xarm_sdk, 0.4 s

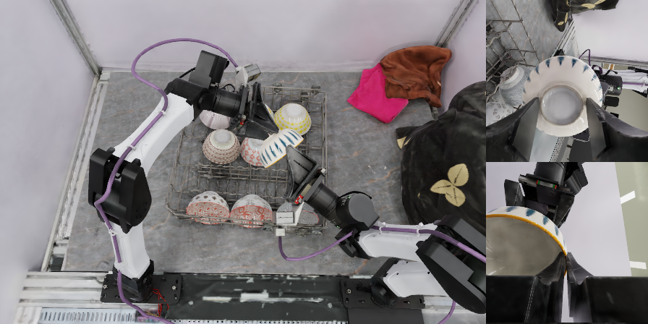R 255 -56 288, 52 79 33, -37 -15 92, 4. L 328 -13 266, -6 -92 -38, -23 -36 91, 53. Camera -143 26 978, 48 2 -88, 2 -100 -2
right.set_servo_cartesian([255.4, -56.4, 287.9, 70.1, 12.2, 142.0])
right.set_gripper_position(39)
left.set_servo_cartesian([327.6, -13.2, 266.2, 112.7, -11.0, -8.5])
left.set_gripper_position(524)

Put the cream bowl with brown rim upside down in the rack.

right.set_servo_cartesian([254.7, -54.3, 288.6, 70.3, 12.0, 142.0])
right.set_gripper_position(0)
left.set_servo_cartesian([324.9, -13.1, 264.2, 112.6, -10.4, -9.1])
left.set_gripper_position(125)
